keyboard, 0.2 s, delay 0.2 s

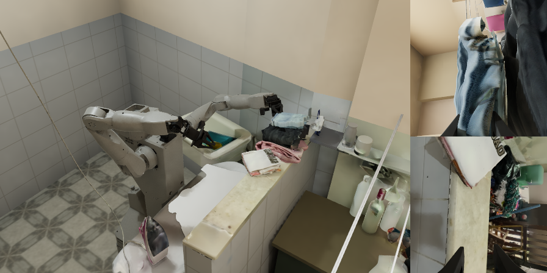R 34 1069 1484, 84 54 -8, 50 -82 -28, 24. L 447 1113 1858, 5 -7 -100, 21 98 -6, 24. Base. Camera 1572, 0 56 83, 100 0 0

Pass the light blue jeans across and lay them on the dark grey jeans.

R> d2 f2 i2 j1 z2 L> a1 f1 w1 x24
